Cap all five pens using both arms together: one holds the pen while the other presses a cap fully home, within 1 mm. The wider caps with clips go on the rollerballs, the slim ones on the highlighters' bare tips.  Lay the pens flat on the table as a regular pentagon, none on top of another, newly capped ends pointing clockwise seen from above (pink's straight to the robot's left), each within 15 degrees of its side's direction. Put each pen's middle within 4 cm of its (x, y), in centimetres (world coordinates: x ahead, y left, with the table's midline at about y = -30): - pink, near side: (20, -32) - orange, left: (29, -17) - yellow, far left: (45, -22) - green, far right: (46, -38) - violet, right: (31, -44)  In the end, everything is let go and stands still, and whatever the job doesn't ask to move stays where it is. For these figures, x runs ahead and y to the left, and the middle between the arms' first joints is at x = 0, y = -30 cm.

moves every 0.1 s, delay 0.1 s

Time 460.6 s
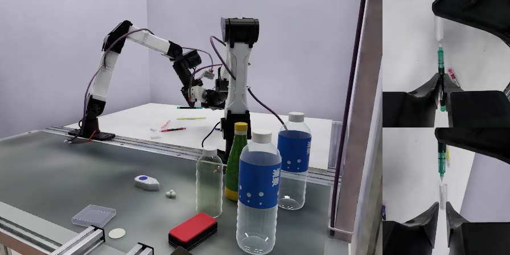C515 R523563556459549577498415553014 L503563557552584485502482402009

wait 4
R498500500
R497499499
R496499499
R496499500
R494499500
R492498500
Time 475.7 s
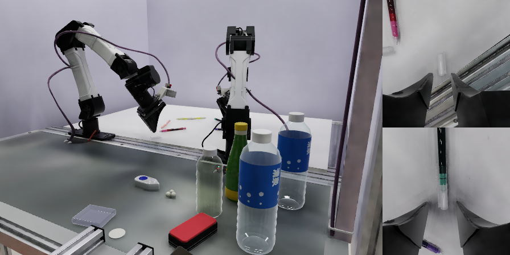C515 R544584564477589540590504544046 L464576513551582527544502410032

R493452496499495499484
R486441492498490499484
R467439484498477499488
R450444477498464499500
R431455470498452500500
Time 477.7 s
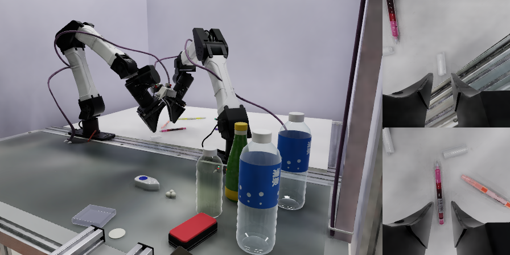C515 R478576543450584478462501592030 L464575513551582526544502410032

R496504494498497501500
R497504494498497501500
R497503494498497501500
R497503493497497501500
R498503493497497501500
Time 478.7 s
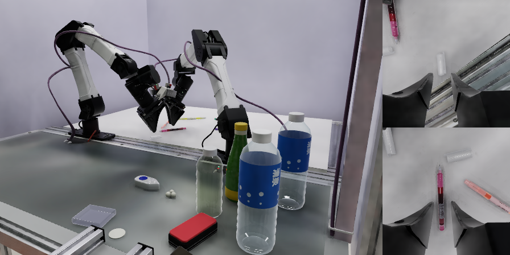C515 R477578541450583475459503591030 L465575513551582526544502410032

R501498501
R500498502
R500498503
R500498503
R500498502
R500498502
R500498502
R500498502
R499502502 L501505501500499499500
R498506502502500501500 L501509502499497499500
R497513500 L500517503500495499500
R497520497501500500500 L498525504500493500500
R499524494 L494530505501493502500
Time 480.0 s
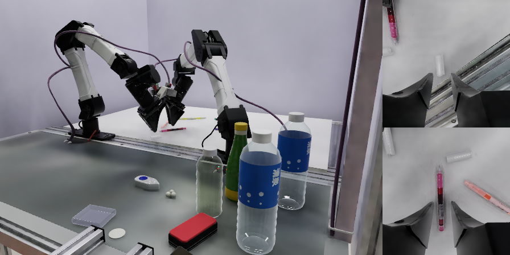C515 R477579542450583475459502591030 L465576513552581526545500411032

R499523495 L491532506502495504500
R499520497500500498500 L492525506502496503500
R500518497 L494521506502497502500
R500516496 L494517506502498501500
R502514495 L494515506502498502500
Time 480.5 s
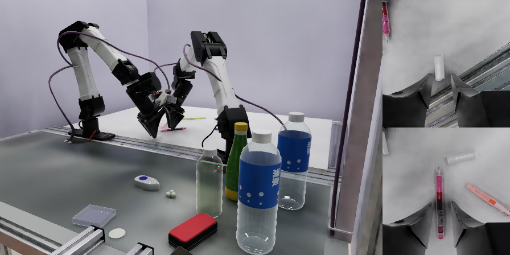C515 R476583541450583476458501591030 L465581513549583527548500412032

R502513495498500498500 L493514506502498502500
R503512495498500498500 L494512506502498502500
R503512494498500498500 L494512506502498502500
R503512494498501498500 L493513506502498502500
R502510495 L494511506502498502500
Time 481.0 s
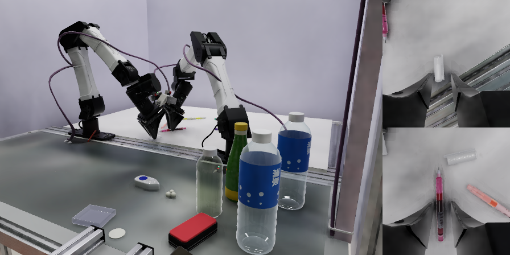C515 R476584541450583476458501591030 L464583513549583527548500412032

R502508497 L496507505
R502508496 L495506505502499502500
R502508495498500498500 L493506504502500503500
R502508495498500498500 L492506503502500504500
R503508495498500498500 L492506503502500504500
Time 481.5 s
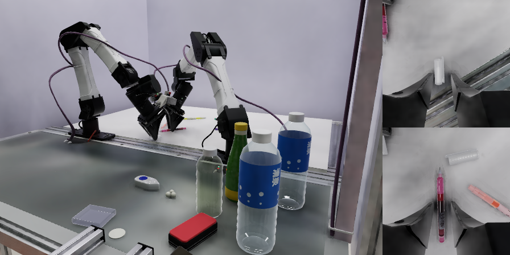C515 R476584541450583476458501591030 L465583513551582528550499413032

R502508496 L492506503502500504500
R502508496 L492506503502500504500
R502507496 L492506503501501504500
R502508496 L491506503501501504500
R502508497 L491506503501501505500
R502508497 L491506501501501505500
R502507497499500498470 L491506501501501505468
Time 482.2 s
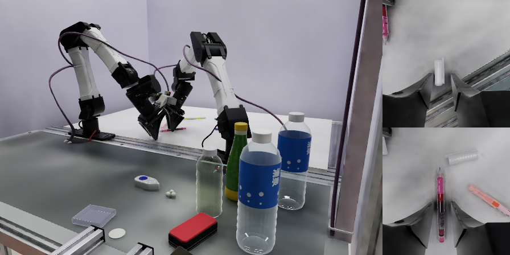C515 R476584541450583476458501591030 L465583513551581529550499414032

R502507497499500498470 L492505501501501505468
R502506497498500498481 L493504501501501505479
R502504497498500497492 L493503501501501505487
R502500498498500498492 L495500501501501504487
R502497499499500498492 L497496500501501504487
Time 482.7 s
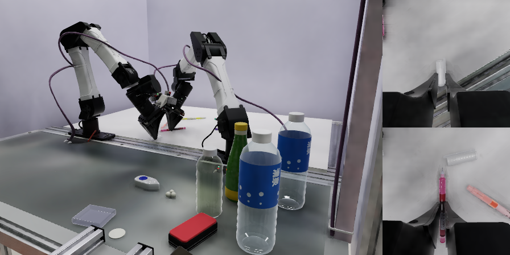C515 R476584541449583476458500591009 L466583513551581529550499414014

R502485499 L498484500500501502490
R501473499499500499492 L500472500500501501490
R506458501498506499492 L505457502499507501490
R510444506499512499492 L513442503497514500490
R522440513498528500492 L536431509496531496490
R534436519498542500492 L550429513496547494490
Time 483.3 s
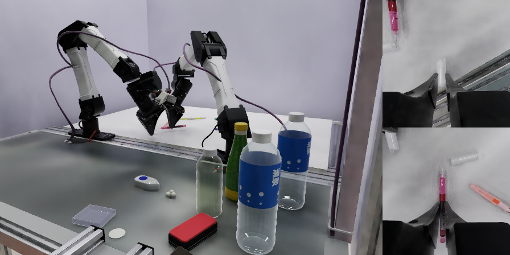C515 R477579539450583474464508593009 L464576517545585527544505411014

R548437522496556501492 L560433526503559489490
R556445521492564501492 L567436534510567483490
R558455519489567504492 L570441543520570474490
R556461519488568506492 L573441549526570465490
R553463519489565508492 L570442557534567458490
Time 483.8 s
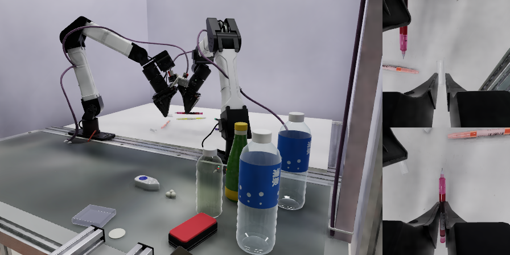C515 R496566543443582498526520594009 L478565534554584503494508401014

R551461519491563510492 L568441563541564452490
R539463520495551509492 L564442567548559450490
R530466519498541508492 L557446568553554450490
R516472518501527505492 L547456557551545457490
R507477515503516503492 L542460548549537463490
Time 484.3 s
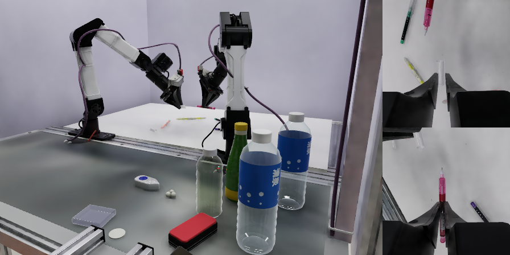C515 R513560548445580524577538552009 L492562565579560490449556434014

R503479511505509501492 L538460523538529470490
R503479510507505500492 L536460504529524475490
R504479510508504500492 L531459493520517480490
R504479510508503500492 L526459490514513483490
R504480510508502500492 L522462490509510485490
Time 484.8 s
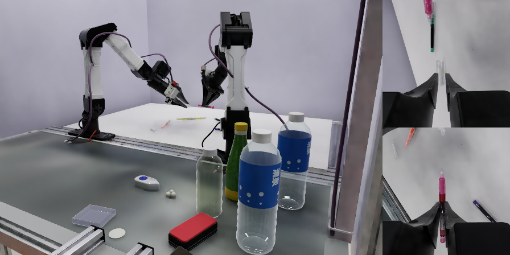C515 R513559548445580525579540546009 L498562571585551489448577463014

R504481509508502499492 L519464493507508486490
R503484507507501499492 L517466495505507487490
R502489506505501499492 L516466495505506488490
R502495504 L516466495505506488490
R501500503 L515467495505506488490
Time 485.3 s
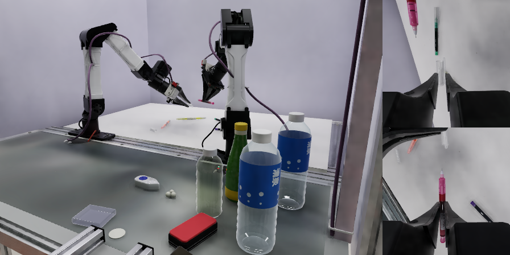C515 R513554550446578532580536548009 L499561570586549488450580467014

L514468496504506489490
L511473498504504491490
L508477500503503494490
L506480502503501495490
L504484503502500497490
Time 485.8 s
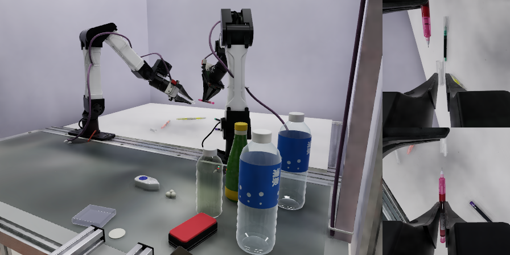C515 R514554550446578532580535548009 L503555569589543484454584471014

L501491502
R500502500
R500503499 L499504501
R500503499 L499505501
R500503499 L499505501
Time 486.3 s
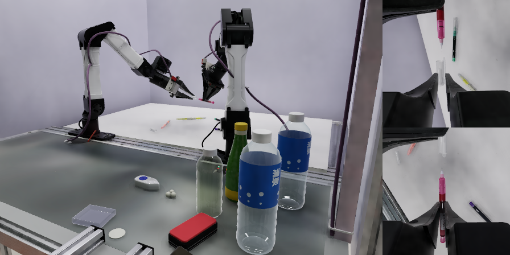C515 R514554551446578533580535548009 L503552569590540485457586473014

R500503499 L499505501
R500503499 L498505501
R500503499 L498505501
R500502499 L499505500
L499504501
L499503501
L500503501
L500502501
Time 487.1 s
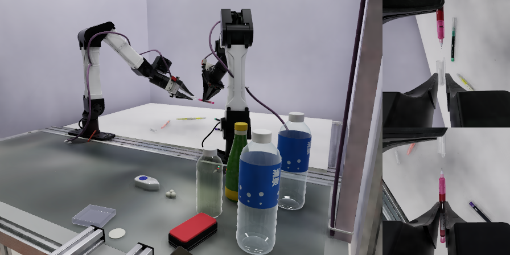C515 R514554551446578532580535548009 L503553569590541485456585472014

L500502501
L501502499
L502502496500500500490
L503503493499501499490
L504503490
L503503492
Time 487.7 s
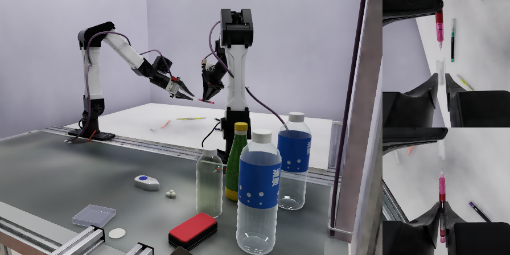C515 R514554551446578532580535548009 L504553568590542484455585473014

L502503494
L500504497
L499504499
L499504498
L499505498
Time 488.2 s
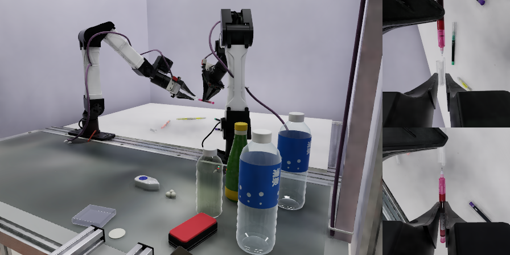C515 R514554551446578532580535548009 L505552567590541484456586473014

L498505498
L498506498
L498505499
L499502499
hold
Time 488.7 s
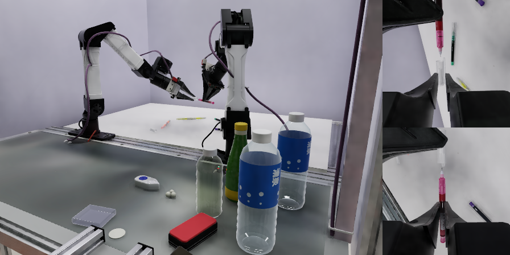C515 R514554551446578532580535548009 L504553566590540484457586472014

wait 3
L499501499
L500501497
L502501495
L504500492
L506498491
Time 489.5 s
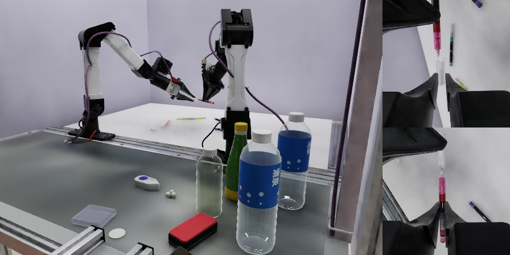C515 R514554550446578532580536548009 L505554565590541483456585472014

L506498491
L506498491
R498497506503499501492 L506497486499503499490
R496494511506498502492 L507496480497506498490
R492487521512497503492 L507494468495512497490
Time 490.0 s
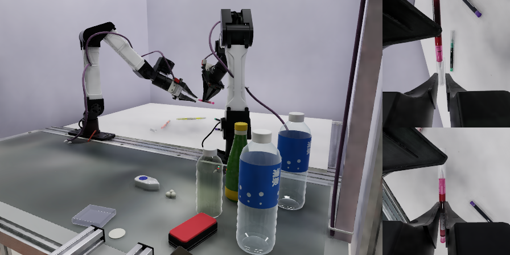C515 R514554550446578531580536547009 L507554561590541483456585472014

R489480532517496504492 L509491454493518496490
R487477536520496504492 L509490449493521495490
R487473541523496505492 L509489443492524494490
R488473541523496505492 L509488445493523494490
R489474540523496504492 L508489448493522495490
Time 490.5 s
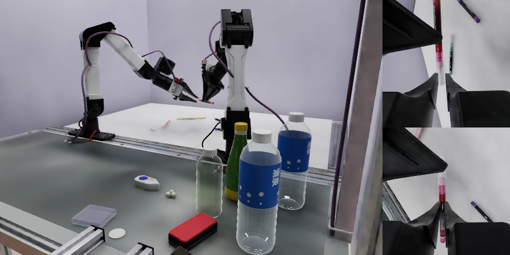C515 R513554550445578531580537547009 L508554559590540482456585472014

R489474540523496504492 L508489448493522495490
R489474540523496504492 L508489448493522495490
R494482529516498503492 L506492465495515496490
R498491517509499501492 L504496483498507498490
R501495509505500500492 L502498493500502499490
R503500502501501499492 L500499504501498500490
R502500502 L500499503
R501500502 L500499502
hold
